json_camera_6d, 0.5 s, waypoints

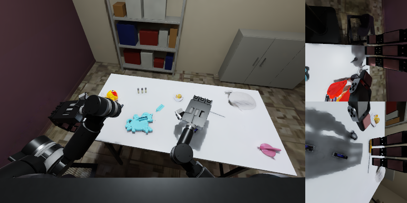R 233 65 800, -29 -48 83, 96 -14 25, 57, tips -24 92 161, -24 148 175, -28 172 152, -26 191 124. L -393 89 744, -25 -31 92, 70 -71 -4, 33, tips -19 -100 155, -33 -129 148, -40 -147 122, -38 -169 98. Base. Camera 738, 0 -64 -77
{"right": {"position": [0.233, 0.065, 0.800], "rotation": [0.002, -0.867, -0.499, 0.957, -0.143, 0.253], "gripper": 0.057, "thumb": [-0.024, 0.092, 0.161], "index": [-0.024, 0.148, 0.175], "middle": [-0.028, 0.172, 0.152], "ring": [-0.026, 0.191, 0.124]}, "left": {"position": [-0.393, 0.089, 0.744], "rotation": [-0.664, -0.635, -0.396, 0.703, -0.710, -0.041], "gripper": 0.033, "thumb": [-0.019, -0.100, 0.155], "index": [-0.033, -0.129, 0.148], "middle": [-0.040, -0.147, 0.122], "ring": [-0.038, -0.169, 0.098]}, "base": [0.000, 0.000, 0.000]}

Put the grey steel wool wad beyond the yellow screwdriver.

{"right": {"position": [0.227, 0.079, 0.820], "rotation": [-0.022, -0.863, -0.505, 0.935, -0.197, 0.295], "gripper": 0.056, "thumb": [-0.024, 0.092, 0.161], "index": [-0.023, 0.149, 0.175], "middle": [-0.028, 0.172, 0.152], "ring": [-0.027, 0.190, 0.124]}, "left": {"position": [-0.393, 0.089, 0.744], "rotation": [-0.669, -0.631, -0.393, 0.701, -0.712, -0.049], "gripper": 0.033, "thumb": [-0.019, -0.100, 0.155], "index": [-0.033, -0.130, 0.148], "middle": [-0.040, -0.147, 0.122], "ring": [-0.038, -0.170, 0.099]}, "base": [0.000, 0.000, 0.001]}
